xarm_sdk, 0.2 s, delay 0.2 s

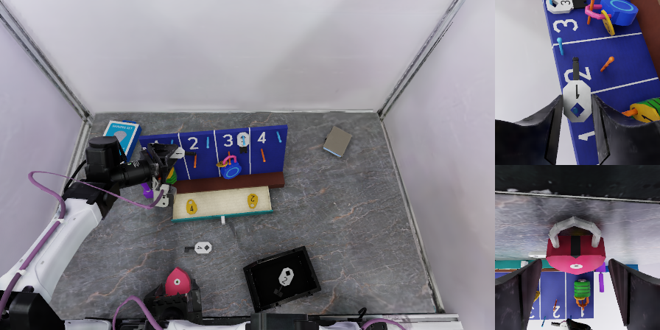R 117 157 37, 44 5 -90, -11 99 0, 85. L 433 159 222, 45 -81 -38, -42 18 -89, 34. Camera 56 -23 877, 47 -2 -88, -2 -100 1
right.set_servo_cartesian([117.5, 156.6, 36.7, 180.0, 26.2, -173.6])
right.set_gripper_position(847)
left.set_servo_cartesian([433.1, 158.7, 221.6, -113.1, -15.1, -144.7])
left.set_gripper_position(334)

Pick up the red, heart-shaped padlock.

right.set_servo_cartesian([117.8, 156.6, 19.9, 180.7, 25.6, -172.8])
right.set_gripper_position(849)
left.set_servo_cartesian([437.8, 159.7, 224.1, -112.3, -14.6, -144.4])
left.set_gripper_position(0)
